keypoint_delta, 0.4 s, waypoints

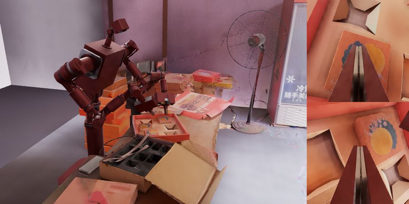R -3 745 1804, 47 81 35, 88 -42 -21, 0. L 90 750 1838, 7 79 -61, -91 -21 -37, 0. Camera 846, 0 34 94, 100 0 0

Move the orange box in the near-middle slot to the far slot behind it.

R478497443517493496511500479 L436493464513500500500508513
